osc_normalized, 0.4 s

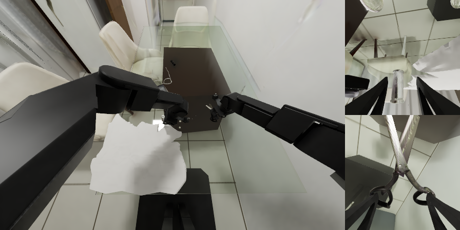R 560 -264 16, 0 0 -100, 39 -92 0, 83. L 528 71 28, 7 54 -84, -99 13 0, 48. Base. Camera 220 25 609, 51 0 -86, 1 -100 0

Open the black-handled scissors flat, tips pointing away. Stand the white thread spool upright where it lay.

[-0.037, 0.020, 0.034, -0.014, 0.037, 0.003, -0.67, 0.036, -0.034, 0.124, 0.024, -0.035, -0.015, 0.00, 0.000, 0.000, 0.000]
